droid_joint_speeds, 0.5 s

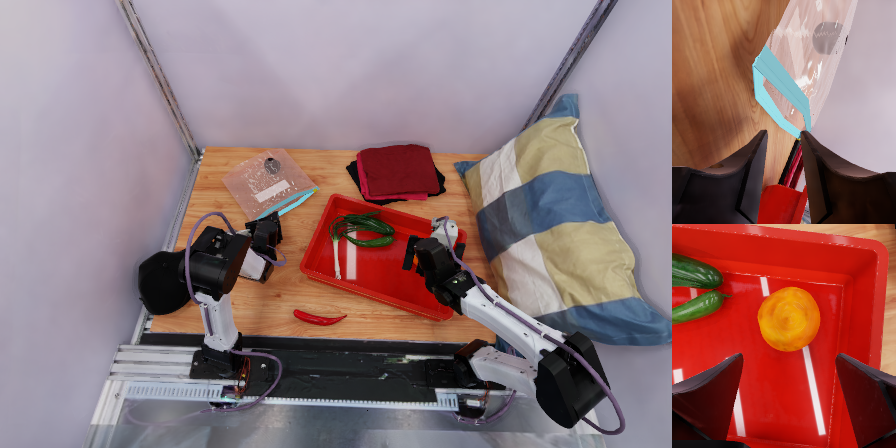R joints 33 63 34 -15 34 28, 283 -218 112, 80 -14 -58, -16 -99 0, 88. L joints -14 109 32 52 -26 -101, 437 240 46, 89 24 -39, 38 8 92, 32. Camera -166 32 995, 53 1 -85, 3 -100 1

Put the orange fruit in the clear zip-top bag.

[-0.16, 0.42, -0.21, 0.70, -0.12, -0.12, 0.00, -0.02, 0.01, 0.16, -0.16, -0.05, -0.03, 0.63]
